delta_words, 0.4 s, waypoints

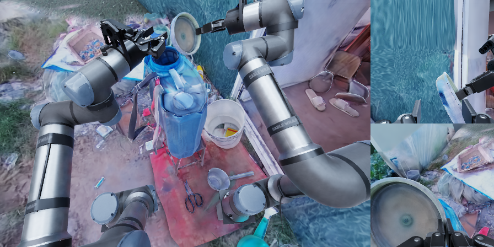R 59 353 641, -83 44 34, 52 37 77, 6. L -82 304 539, 55 0 83, 83 0 -55, 54. Camera 1487, 1 84 54, 100 -2 0

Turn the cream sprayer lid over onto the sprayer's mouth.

R left 29 up 48 away 46 tipaway 31 ccw 8 tipleft 15 close 6 L right 0 open 1
